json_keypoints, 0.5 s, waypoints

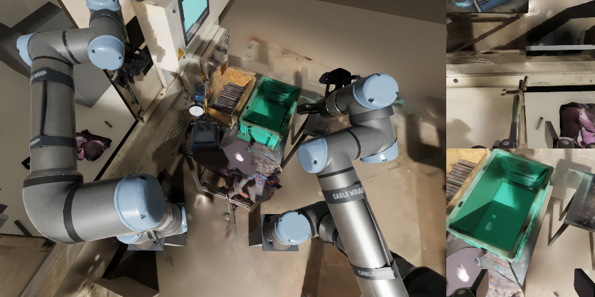R 374 -370 432, 49 -1 -87, -3 -100 0, 87. L 491 323 450, 8 21 -97, -94 35 0, 32. Camera -83 -41 1017, 46 0 -89, 1 -100 0
{"right": {"points": [315.1, -368.8, 536.6, 375.0, -316.3, 431.9, 372.2, -423.7, 431.6]}, "left": {"points": [481.3, 297.7, 567.1, 466.2, 331.9, 450.2, 514.9, 314.0, 450.2]}}

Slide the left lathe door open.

{"left": {"points": [330.8, 361.9, 627.7, 315.7, 396.4, 510.8, 364.6, 378.4, 510.8]}}
